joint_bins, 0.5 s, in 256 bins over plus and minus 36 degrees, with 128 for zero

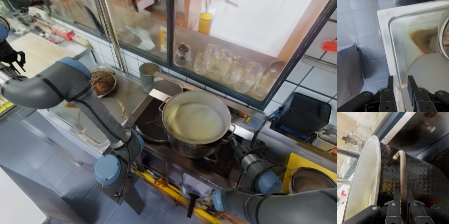R joints -52 -101 -151 48 96 63, 442 -87 202, 65 65 -41, 2 -55 -83, 9. L joints -1 -120 -48 -102 90 9, 137 1001 354, 0 -1 -100, 98 -17 0, 21. Camera -88 -62 1006, 50 31 -81, 53 -85 0

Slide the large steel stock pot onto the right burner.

104 131 124 132 151 120 92 128 128 128 128 128 128 60
